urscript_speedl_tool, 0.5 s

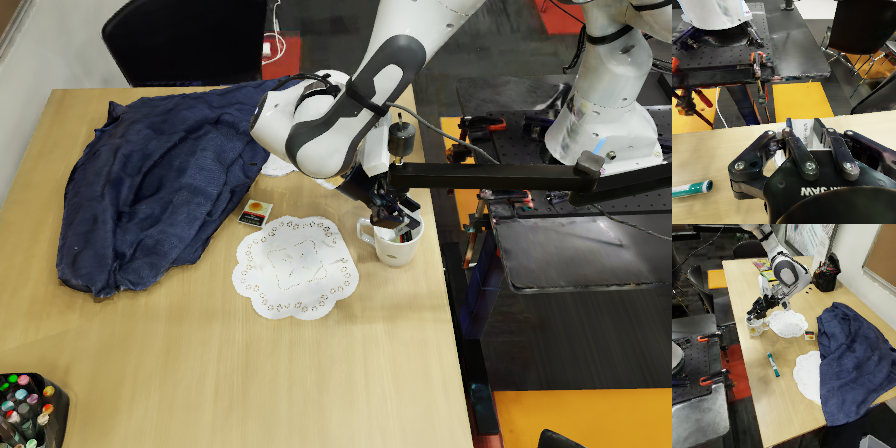R 143 834 695, 77 63 -9, -9 -3 -100, 38. Camera 951, 0 78 63, 100 0 0

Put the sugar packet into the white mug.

speedl(in_tool([-0.021, -0.001, 0.021, 0.00, 0.00, -0.01]), a=5)
rq_move(254)
